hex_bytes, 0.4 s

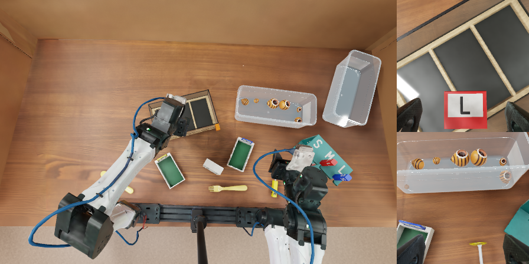R 294 677 63, 14 64 75, 98 0 -18, 62. L -80 742 206, 14 87 48, 96 1 -29, 70. Camera 862, 0 98 20, 100 0 0

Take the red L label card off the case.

8008008008008008005717A182189D7FB80D804441
